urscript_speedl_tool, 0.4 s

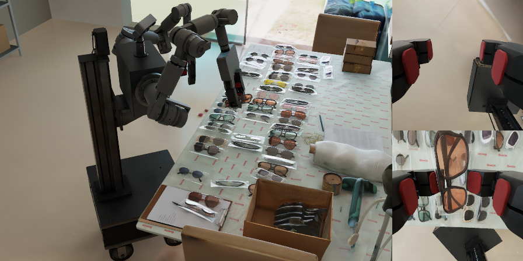R 211 1098 1830, 26 96 -8, -31 0 -95, 16. L -54 1280 2463, 0 100 0, 36 0 -93, 106. Base. Head -40 40. Camera 1324, 0 56 83, 100 0 0

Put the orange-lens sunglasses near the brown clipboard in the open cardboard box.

speedl(in_tool([0.312, 0.141, -0.112, 0.16, 0.27, 0.14]), a=5) # right
rq_move(223) # right
speedl(in_tool([0.000, 0.000, 0.000, 0.00, 0.00, 0.00]), a=5) # left
rq_move(0) # left
set_base([0.000, 0.000, 0.009])
set_head([0.00, 0.00])
